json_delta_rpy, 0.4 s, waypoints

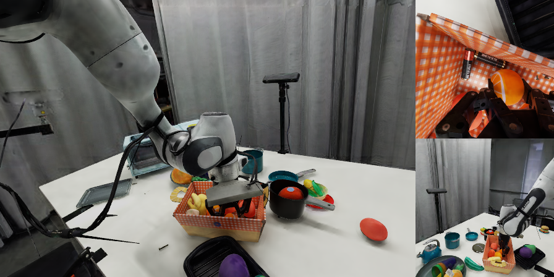R 538 -156 30, 1 -1 -100, -74 68 -1, 46. Camera 174 -476 471, 67 67 -31, 66 -73 -15

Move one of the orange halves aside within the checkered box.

{"arm": {"position": {"x": 2.0, "y": 9.7, "z": 63.9}, "rotation": {"roll": 0.0, "pitch": 0.1, "yaw": -1.2}, "grip": 0.07}}
